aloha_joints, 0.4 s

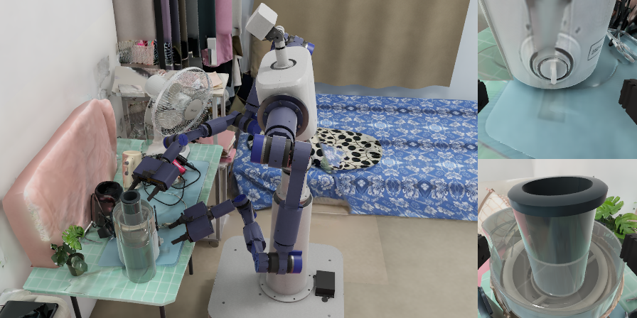R joints -59 114 -142 66 -148 27 -29, 501 275 258, 33 90 -27, 94 -35 -3, 82. L joints 73 78 -16 -91 57 91 -100, 394 266 75, 85 35 -40, 38 -93 -1, 81. Base. Camera -66 1635 1388, 13 -82 -56, -99 -15 0
[1.274, 1.360, -0.279, -1.591, 0.997, 1.591, -1.743, 0.99, -1.026, 1.995, -2.486, 1.158, -2.589, 0.463, -0.510, 1.00, 0.000, 0.000, 0.000]

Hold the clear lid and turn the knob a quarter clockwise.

[1.274, 1.360, -0.279, -1.591, 0.997, 1.591, -1.743, 1.00, -0.892, 2.080, -2.533, 0.907, -2.564, 0.358, -0.463, 1.00, 0.000, 0.000, 0.000]
